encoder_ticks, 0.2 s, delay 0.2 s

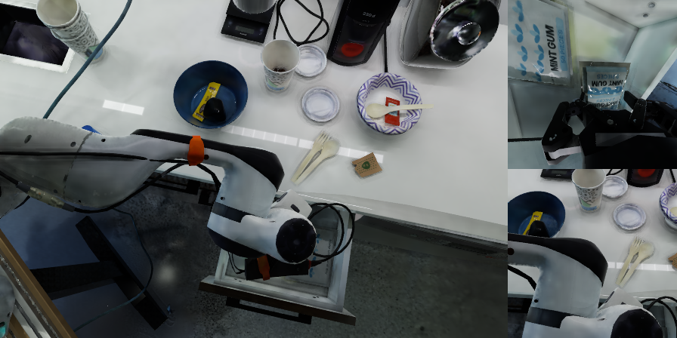R joints 14 79 -67 -78 79 98 -111, 622 -289 -91, -2 22 -98, -78 61 15, 84. Camera 575 -324 732, 16 18 -97, 74 -67 0
2206,2943,1284,1159,2944,3168,791,84

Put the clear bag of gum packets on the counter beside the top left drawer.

2263,2939,1288,1079,2988,3255,754,44
